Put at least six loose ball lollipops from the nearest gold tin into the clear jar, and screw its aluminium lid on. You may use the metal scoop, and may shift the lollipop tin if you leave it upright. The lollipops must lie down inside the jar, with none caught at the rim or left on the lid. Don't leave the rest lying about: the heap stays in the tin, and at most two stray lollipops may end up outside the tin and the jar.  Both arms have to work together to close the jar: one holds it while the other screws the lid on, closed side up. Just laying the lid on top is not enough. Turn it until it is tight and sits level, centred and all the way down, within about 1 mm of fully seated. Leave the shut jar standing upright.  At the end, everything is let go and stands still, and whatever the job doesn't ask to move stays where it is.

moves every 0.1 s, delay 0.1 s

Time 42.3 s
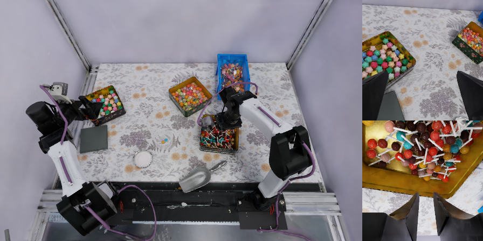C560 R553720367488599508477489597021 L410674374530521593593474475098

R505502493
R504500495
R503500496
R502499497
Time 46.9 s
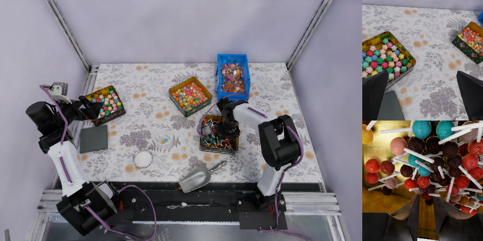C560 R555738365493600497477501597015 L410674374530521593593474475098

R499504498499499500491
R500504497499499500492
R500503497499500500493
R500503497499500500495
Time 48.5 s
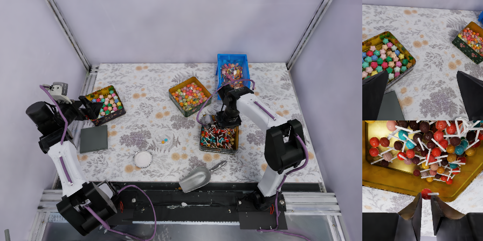C560 R553720368490600500477498597013 L410674374530521593593474475098

R507490488497500497500
R505490493
R504490495
R504490497
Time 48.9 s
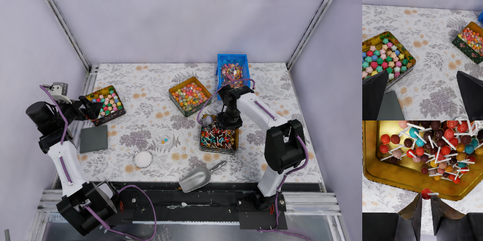C560 R554720365492600496477502597013 L410674374530521593593474475098

R503490499
R502491501
R502493502
R501494502
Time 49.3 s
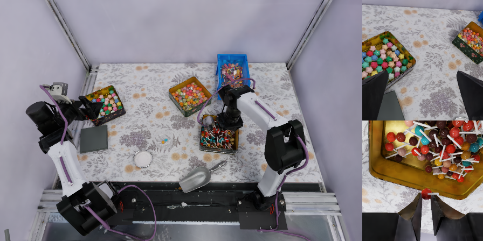C560 R555719364492600494477504597013 L410674374530521593593474475098

R501495503
R501498502
hold
hold
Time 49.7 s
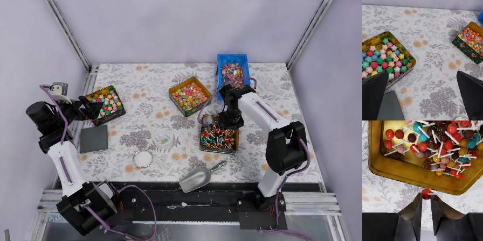C560 R555717365493600497477501597013 L410674374530521593593474475098

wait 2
R488493500
R478486499
R457478499500503502500
R443477497499507504500
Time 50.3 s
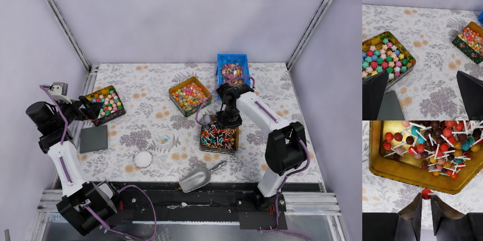C560 R549712366491600501475497597013 L410674374530521593593474475098

R430489494497517507500
R423502491495525510500
R413512489494533514500
R404514492495538517500
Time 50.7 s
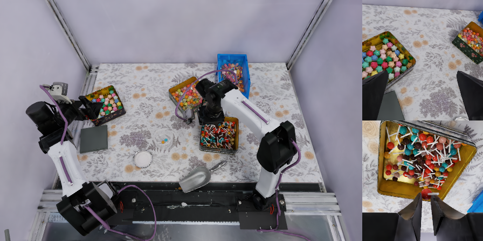C560 R527707364485599504488494599013 L410674374530521593593474475098

R394512497498541521500
R389510501499543523500
R395510503500542523500
R402509506500540521500
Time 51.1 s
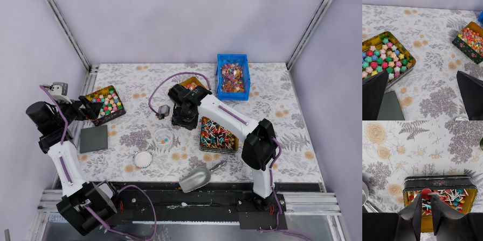C560 R497708361471595512522495597013 L410674374530521593593474475098

R418509508500535518500
R431509511501530515500
R450513512501524510500
R463517511500518507500
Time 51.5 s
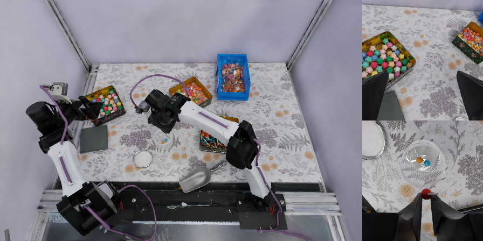C560 R477709359463591519544499590013 L410674374530521593593474475098

R477524512500513503500
R486530512499509500500
R491534511499506498500
R493538510498504497500
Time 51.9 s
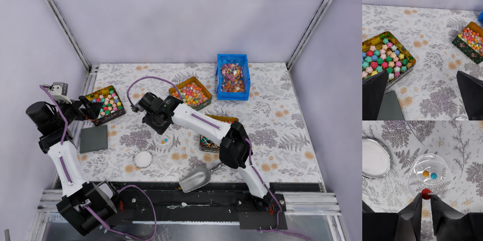C560 R472714360465591521554501584013 L410674374530521593593474475098

R495540509498503496500
R496543508498502496500
R499542507498502495500
R503542506498502495500
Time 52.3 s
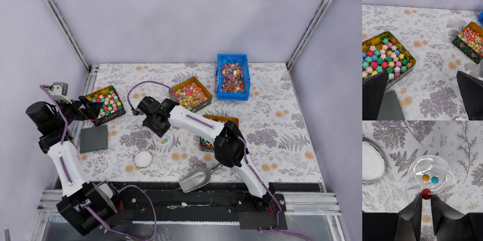C560 R472722360469593519555501583013 L410674374530521593593474475098

R503535505498502496500
R503529505499502497500
R501524506499502498514
R501522506500502499509
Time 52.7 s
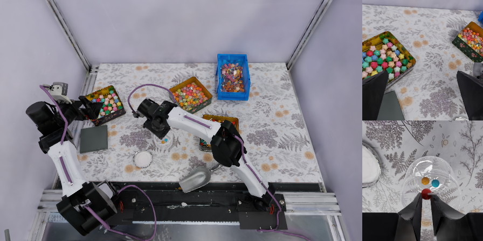C560 R473726360471594518555501583014 L410674374530521593593474475098

R501522506500502499507
R501522506
R501518506
R500512506
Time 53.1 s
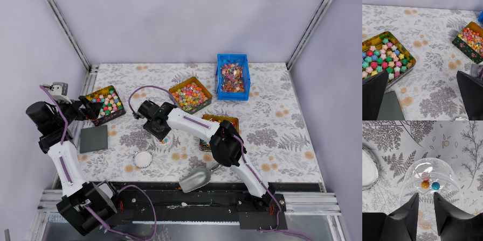C560 R473730360472594517556501583022 L410674374530521593593474475098

R501506505
R501501503
hold
hold
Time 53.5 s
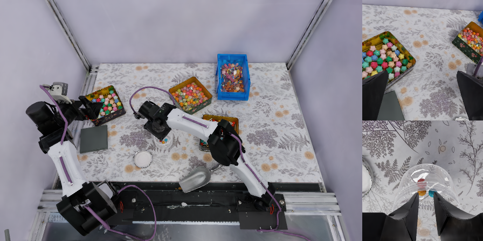C560 R473731362472594518557501582022 L410674374530521593593474475098

R501499498
R501499498
R501499498
R500498499
R500498499
R500498499
R500498499
R500498499
R499487500501499502500
R498475500502499504500
R497459501505499507500
R496442501507499510500
R500433502508500512500
R504431502508500511500
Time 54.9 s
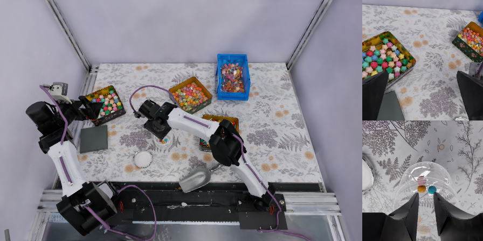C560 R472725362469593521557501582022 L410674374530521593593474475098

R520447502505502506500
R535468503502504500500
R564486505499508491500
R586493507497511486500
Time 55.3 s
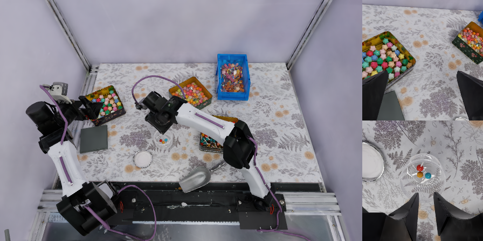C560 R479713363466591525560500580022 L410674374530521593593474475098

R601492508497513483500
R608488509497513483500
R609487508498513482500
R609490506497512481500
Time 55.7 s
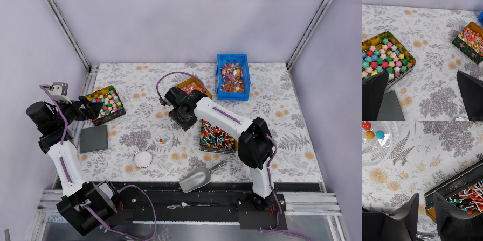C560 R506714366483596524570495571022 L410674374530521593593474475098

R605493503496510480500
R600494502495509481500
R587495501495507483500
R576494499496505485500
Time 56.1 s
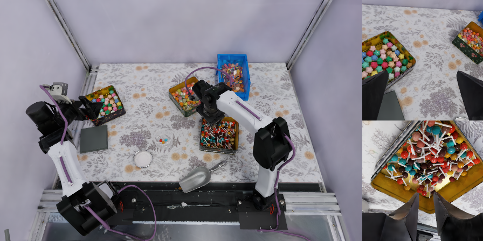C560 R540713369505598520580484558022 L410674374530521593593474475098

R556502497497502488500
R542510496498500490500
R525517496499499493500
R513521500501498496500
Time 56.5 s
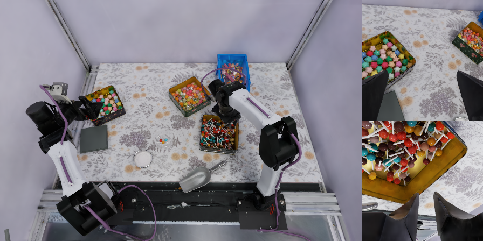C560 R555717367516598514580479556022 L410674374530521593593474475098

R505513504503498499500
R502505506504498500500
R501499507504498500500
R502497505503499500500
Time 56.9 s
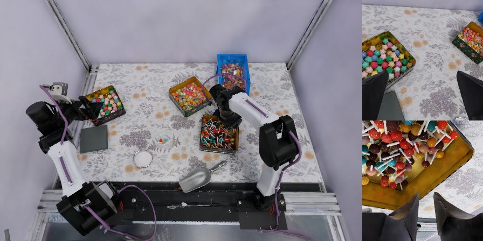C560 R555721368517598515580478556022 L410674374530521593593474475098

R503497503
R503497502
R503497501
R503497501
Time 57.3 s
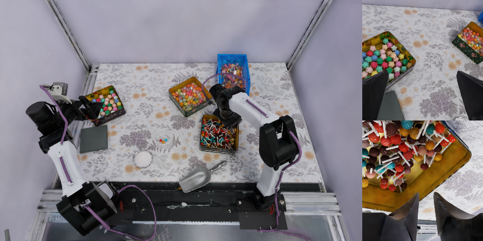C560 R555721368517597516579477556022 L410674374530521593593474475098

R502497500
R501497500
R500498500
hold
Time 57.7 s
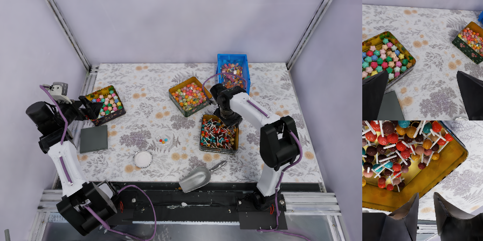C560 R556720368517597517579477556022 L410674374530521593593474475098

hold
hold
R502512501
R504522503
R506529503
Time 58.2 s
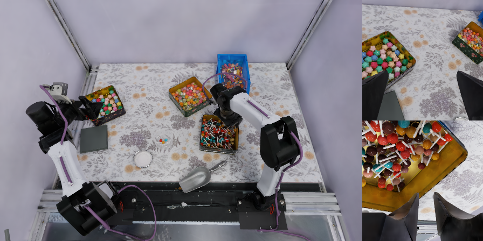C560 R557722368517597516579477557022 L410674374530521593593474475098

R505531504
R502523505
R499516505
R498510504
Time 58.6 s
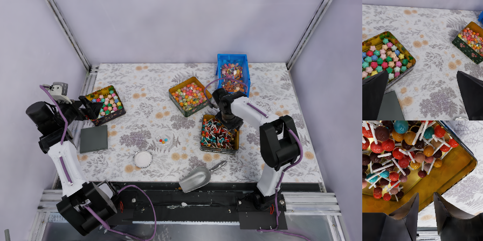C560 R558728368517597518579476556022 L410674374530521593593474475098

R499509502
R499509501
R500508500
R500507499
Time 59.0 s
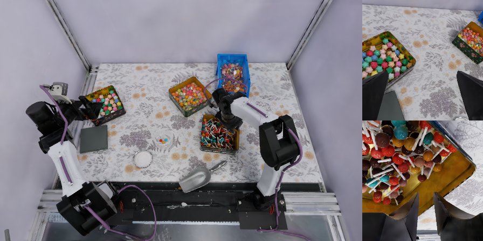C560 R558729369517597518579476556022 L410674374530521593593474475098

R500503499
hold
hold
hold
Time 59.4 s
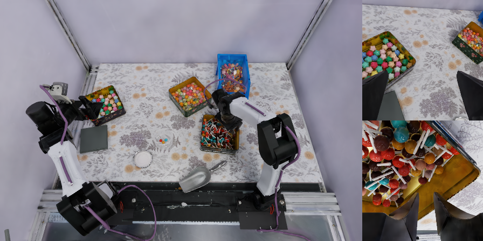C560 R558730369517597517579476556022 L410674374530521593593474475098

R501507499498500499500
R502514498496500498500
R503520497494500497500
R503522497494500497500
R502521497494500498500
R502518498495500498500
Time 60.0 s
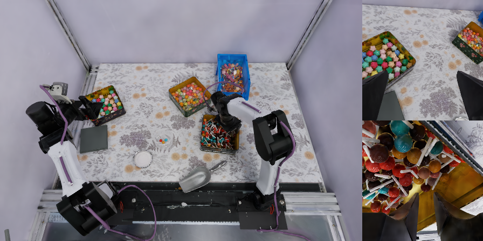C560 R559736368520597510579478558022 L410674374530521593593474475098

R501512498497500499500
R501507499
R501503499
R501503499
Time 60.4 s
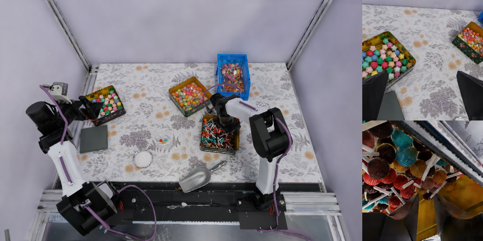C560 R559739368521597508578478558022 L410674374530521593593474475098

R501503499499500500494
R501502499499500500494
R501502499499500500489
R500502499499500500491
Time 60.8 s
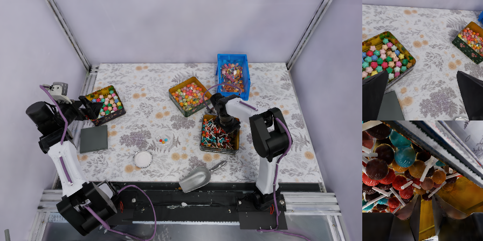C560 R559739368521597508578478558014 L410674374530521593593474475098

R499502498499500500492
R499501499499500500493
R499502499499500500495
R499502499499500500495
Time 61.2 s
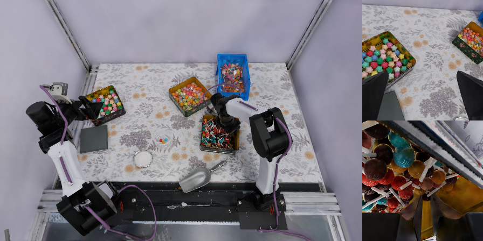C560 R559739368521597508578478558012 L410674374530521593593474475098

R499494500501500500504
R498487501503500501500
R497477502505500502500
R495467503507500503500
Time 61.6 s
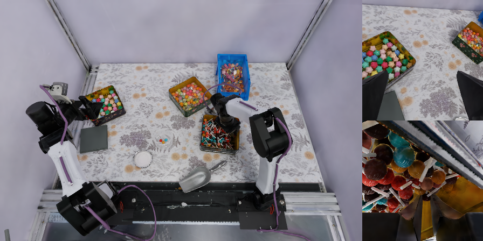C560 R559739368521597508578478558012 L410674374530521593593474475098

R492455504507498505500
R490445505506497506500
R489441505498491510500
R489441504490487513500
